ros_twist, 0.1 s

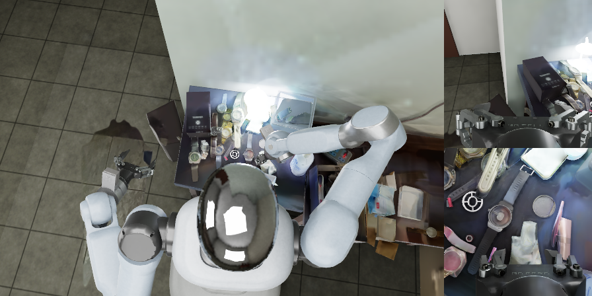R 365 -138 187, 8 5 -100, 48 -88 0, 64. L 296 334 400, 77 -21 -61, -26 -97 0, 103. Camera -46 21 1590, 31 2 -95, 7 -100 0

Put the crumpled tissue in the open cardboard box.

right_twist: {linear: {x: 0.007, y: 0.004, z: -0.083}, angular: {x: 0.00, y: 0.00, z: 0.00}}
right_gripper: {position: 0.065}
left_twist: {linear: {x: 0.000, y: 0.000, z: 0.000}, angular: {x: 0.00, y: 0.00, z: 0.00}}
left_gripper: {position: 0.103}
